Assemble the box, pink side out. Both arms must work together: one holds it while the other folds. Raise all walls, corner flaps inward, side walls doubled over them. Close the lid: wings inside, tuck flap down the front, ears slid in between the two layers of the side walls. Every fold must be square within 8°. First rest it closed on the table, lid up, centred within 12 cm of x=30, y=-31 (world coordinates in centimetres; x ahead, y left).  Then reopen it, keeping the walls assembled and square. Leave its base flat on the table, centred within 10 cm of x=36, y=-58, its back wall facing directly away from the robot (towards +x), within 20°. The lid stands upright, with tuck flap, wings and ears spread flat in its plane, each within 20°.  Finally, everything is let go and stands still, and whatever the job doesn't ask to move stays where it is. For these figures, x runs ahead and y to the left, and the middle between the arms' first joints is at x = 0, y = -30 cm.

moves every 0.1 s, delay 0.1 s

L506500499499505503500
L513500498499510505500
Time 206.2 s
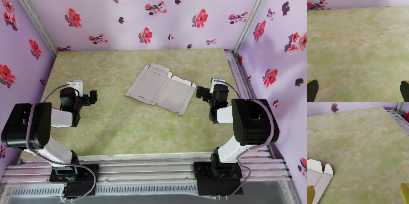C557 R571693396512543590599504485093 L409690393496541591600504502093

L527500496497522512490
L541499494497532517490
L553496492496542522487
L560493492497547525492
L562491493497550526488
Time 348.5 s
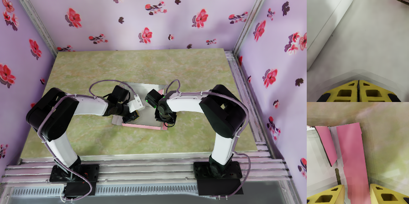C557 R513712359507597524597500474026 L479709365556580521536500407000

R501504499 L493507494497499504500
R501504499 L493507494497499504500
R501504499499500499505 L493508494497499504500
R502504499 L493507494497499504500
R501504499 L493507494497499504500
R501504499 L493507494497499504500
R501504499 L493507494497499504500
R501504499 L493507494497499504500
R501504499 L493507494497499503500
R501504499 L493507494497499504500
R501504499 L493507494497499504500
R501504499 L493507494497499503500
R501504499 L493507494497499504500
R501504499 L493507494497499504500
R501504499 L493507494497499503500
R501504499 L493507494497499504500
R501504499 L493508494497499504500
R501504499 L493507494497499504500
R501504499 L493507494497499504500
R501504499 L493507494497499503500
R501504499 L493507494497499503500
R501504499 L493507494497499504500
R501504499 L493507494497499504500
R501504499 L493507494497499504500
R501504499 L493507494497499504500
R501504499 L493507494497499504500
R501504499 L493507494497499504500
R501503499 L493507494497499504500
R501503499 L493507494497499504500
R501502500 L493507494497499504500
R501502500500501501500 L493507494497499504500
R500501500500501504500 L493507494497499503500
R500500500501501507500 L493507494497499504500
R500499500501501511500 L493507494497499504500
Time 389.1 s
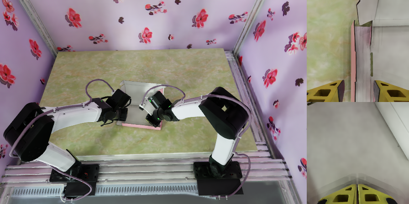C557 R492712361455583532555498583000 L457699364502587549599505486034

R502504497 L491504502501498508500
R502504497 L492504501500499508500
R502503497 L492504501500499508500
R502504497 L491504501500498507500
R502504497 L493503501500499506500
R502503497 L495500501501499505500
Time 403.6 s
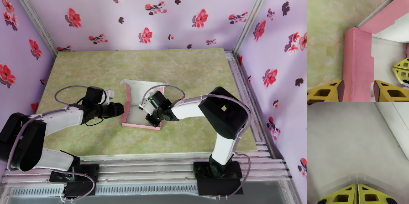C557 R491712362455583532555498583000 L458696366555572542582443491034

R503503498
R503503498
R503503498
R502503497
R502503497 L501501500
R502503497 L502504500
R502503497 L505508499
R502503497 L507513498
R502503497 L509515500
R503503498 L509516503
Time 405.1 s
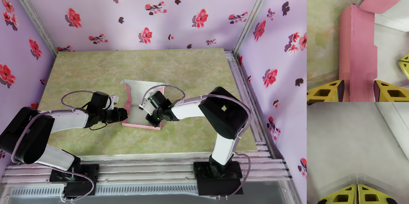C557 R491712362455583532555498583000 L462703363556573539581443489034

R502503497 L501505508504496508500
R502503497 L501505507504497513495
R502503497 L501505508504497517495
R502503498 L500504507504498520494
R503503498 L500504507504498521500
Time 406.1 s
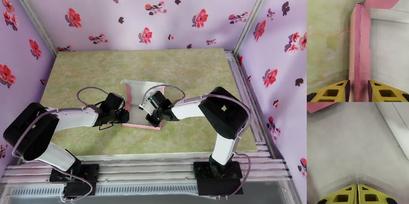C557 R491712362455583532555498583000 L462706363526585545596477488020

R502503497 L498502507503499515493
R502503498 L498501507503499512492
R502503497 L499501506503500511495
R503503498 L500500506503500509495
R503503498 L501500506502500508500
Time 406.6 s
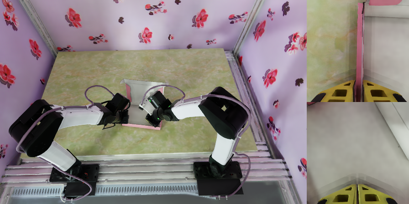C557 R491712362455583532555498583000 L460707363513587547599492487007

R503503498 L501500505502499506494
R502503497 L501500505502499505494
R502503497 L502500505502499504494
R502503497 L502500506502499504494
R502503497 L501500505502499504494
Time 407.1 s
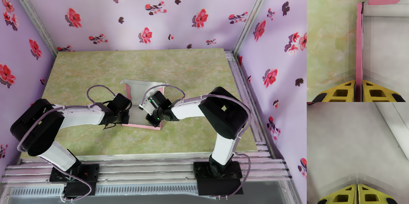C557 R491712362455583532555498583000 L460707363511588547599495487006

R502503497 L501500506502499504494
R502503497 L501500505501499503495
R503503498 L501500505
R503503498 L501500504
R502502498 L501500503
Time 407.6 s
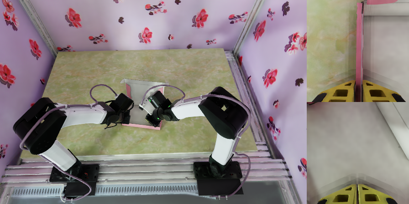C557 R491712362455583532555498583000 L460707364507588547599500486006

R502502497 L501500503
R502502497 L501500503
R502502497 L501500503
R502502498 L501500503
R502502498 L501500503
R502502498 L501500503
R502502497 L501500503
R502502498 L501500503
R502502498 L501500502
R502502498 L502500502501499498507
R502502497 L502500502
R502502498 L501500502
R502502498 L501500502
R502502498 L502500502
R501502498 L502500502501499498514
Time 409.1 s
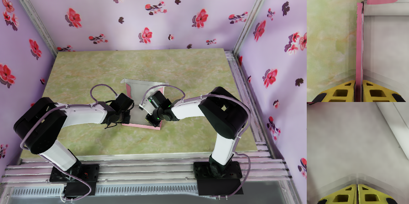C557 R491712362455583532555498583000 L460707364507588547599500486006

R501502498 L502500502
R502502498 L501500500500500499496
R502502498 L498499497499500501490
R502502498 L497500495
R501502498 L500500496
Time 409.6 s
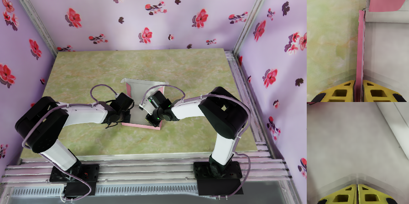C557 R491712362455583532555498583000 L461707366507587549599499489007

R502502498 L499500496
R502502498 L499500496
R502500498 L500500496499501500509
R502499498 L499500496499501500509
R502489498 L498499497499501501511
R502479498 L497498497500501501507
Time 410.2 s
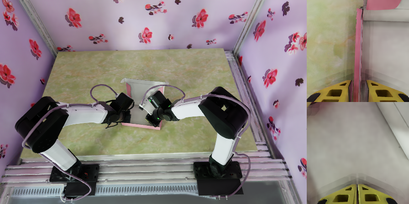C557 R491712362455583532555498583000 L461707365508587548599498488017

R502465498 L497491496500500501505
R501450501 L497483496
R495438507504501504500 L496472494
R487427516509501508500 L497462494
R480426523513501512500 L498459496502501500500
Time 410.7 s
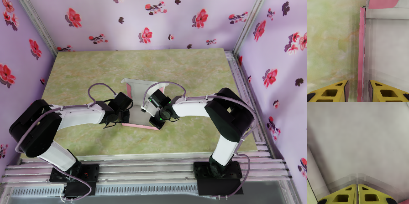C557 R498710354465592519554503584000 L460702363508588548599498487023

R478431525515502514500 L498463497
R484440523518507515514 L493474497507506500507
R489445521521512517508 L491481497511511498507
R500444519528522521517 L488483499520518495512
R508443518534531524510 L489482502527524492509
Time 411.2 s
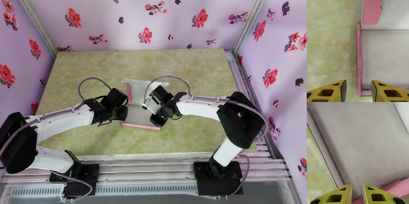C557 R500702352465592520557503582012 L459690360515583554598495481031

R510437522540538528521 L492478509533527489513
R510430528543543532515 L499470513536529487509
R508426532544545534520 L510468519535523489509
R510425532543546535513 L517467522533517491505
R503426540541544533511 L527470530529502493505
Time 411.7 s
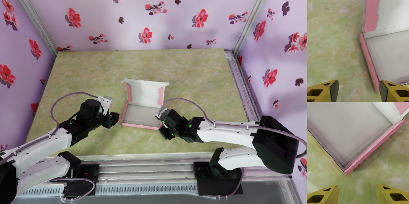C557 R514701344473577558581486556046 L452687360540559570589495454049

R497428545538542532505 L530472537527489493500
R487430557538542530505 L532473543526478493500
R479434562537542527500 L524470550526467491500
R471431565538540527500 L515458551527466488500
R467425564540539529500 L510450548527468485500
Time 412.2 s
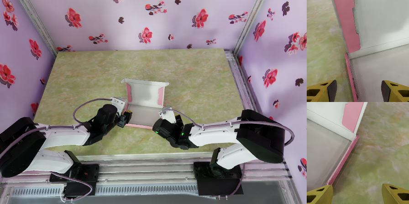C557 R514699357499556583595474518053 L466690368530547583593506464051

R474428553537533529500 L500456534521476486500
R482435541533527527500 L495468522515483489500
R491441529527520524500 L493476514510489492500
R493445522523516523500 L495482511508492494500
R491448518520512522500 L497485509506493495500
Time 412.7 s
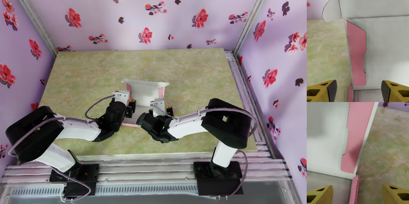C557 R508693367514540591598479495053 L467683374519533592598502479051

R491450517519511521500 L498486509506494496500
R491453516518510520500 L499488508505495496500
R490453516518509520500 L500492505504497497500
R491457514516508519500 L500495503
R495466510513507515500 L500498501
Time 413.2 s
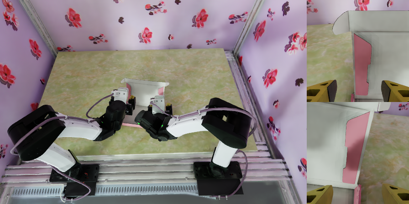C557 R507688369515535592598485490053 L466679377515528595599499484051

R497473507510505512500
R498480504508503510500
R498485503505501507500
R498491501503500505500
R499498500
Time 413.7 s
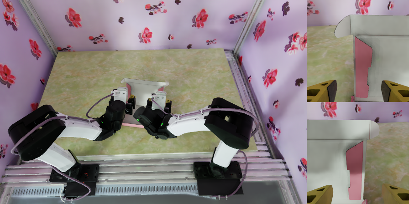C557 R506681371517527595599498483053 L466679377515526595599498485051

R499502500
R500504499
R500505499
R500505499
R500505499
R500505499
R500505499
R500504499
R500504499
R501505503 L501501503
R501506506 L502500507
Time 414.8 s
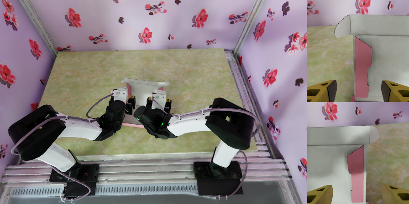C557 R506680372516527595599500483053 L466679377515527595599498485051

R502507514 L504500513
R500508519 L505500518
R499510521 L503502519
R497512520 L503503517
R495512515499497499500 L503502512
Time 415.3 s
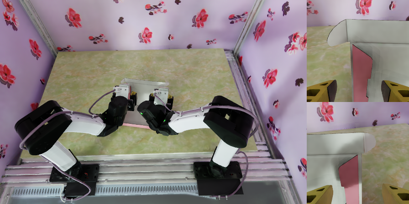C557 R508681378518526595598500481053 L467680383513528595599498487051

R494510511499497500500 L504500509501503500500
R494509506499497500500 L502497506501503500500
R495508504498497500500 L501495505
R497508502498498500494 L499495504502502500494
R499509501498498500494 L498495503502502500494
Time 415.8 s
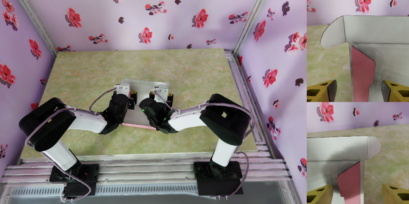C557 R508681381518526595598500482052 L467681385514529595599499485050

R501508501499498500493 L497495503502502499492
R502507500 L495495502502502499495
R501504500499498501494 L495496501501502499494
R500502500 L494496499
R500500499500498502494 L494496497501501500495
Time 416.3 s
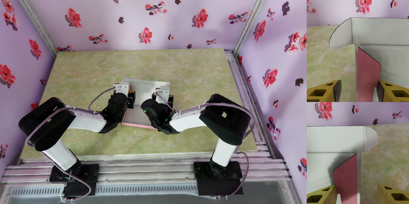C557 R510683380518527595598498482042 L467681386515529595599499485040

R500498498 L493495495
R499496497500499502494 L492495494502501500493
R498493497501499503500 L491495493501501500494
R498493497501499503492 L491496493501501500492
R500494497501499503494 L491496494501501500495
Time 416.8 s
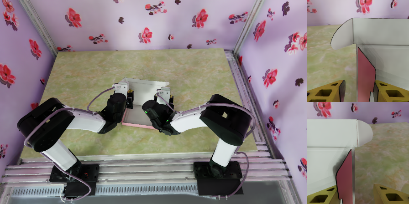C557 R511684379518527595598497483032 L466680385515528595599498485030

R501496497500499502494 L491497495501501501495
R500496497 L491498495
R498495498 L493498495
R498496498 L494498495
R498497498 L494498495
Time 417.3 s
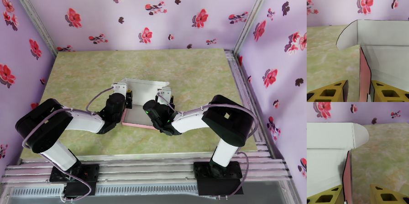C557 R512684379517527595598497483025 L465680385514528595599499485025

R498497498 L494498495
R499499499 L496497497
L498496499
R499502499 L500498500
hold
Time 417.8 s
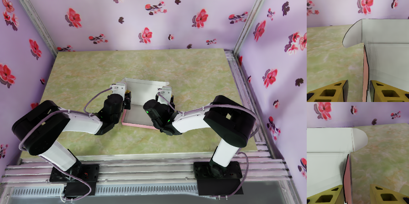C557 R512683379517527595598498483025 L463680384515528595599499484025

hold
hold
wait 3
R499499501 L500501501
R498499502 L500501502
R497499503500501500489 L502501505500500500489
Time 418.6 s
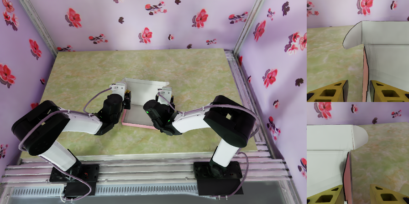C557 R512683379517528595599498483025 L463679384516527595599499484025

R496499505500502500489 L503501508500499500489
R495498507501503500489 L504501509500499500488
R493497508501503500494 L506501510500500500493
R494498508501503500494 L507500510500500500494
R495502507 L508498510
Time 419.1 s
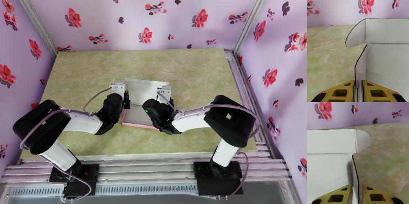C557 R511681380516528595598500483005 L463680385515528595599499485005

R497504506500502498495 L508498508500500500495
R498505505500502497500 L506499507
R498505505500502497505 L505499507500499500504
R498505505500502497505 L504499507
R498505505500502497500 L504499507
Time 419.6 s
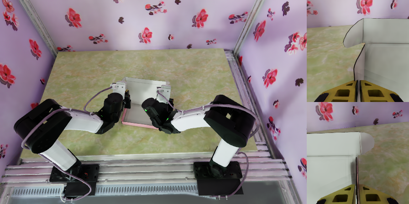C557 R510681380517528595598501483002 L464680386516528595599499484003

R499505504500502498500 L503498505
R500505502 L501500502
R500505500499500498506 L499503500
R500505500499500498506 L498505499
R500503499499500499505 L498504499
